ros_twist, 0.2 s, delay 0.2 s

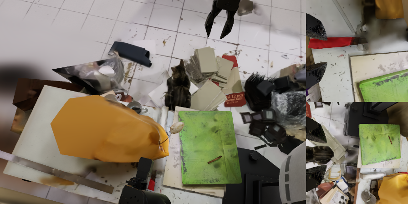R 342 -544 308, 5 48 -87, 99 8 10, 49. L 483 114 72, -26 -7 -96, -96 9 25, 48. Camera 481 103 1050, 7 -38 -92, -98 -19 0

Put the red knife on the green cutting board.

right_twist: {linear: {x: 0.000, y: 0.000, z: 0.000}, angular: {x: 0.00, y: 0.00, z: 0.00}}
right_gripper: {position: 0.050}
left_twist: {linear: {x: 0.024, y: 0.026, z: -0.008}, angular: {x: 0.03, y: -0.04, z: 0.06}}
left_gripper: {position: 0.049}
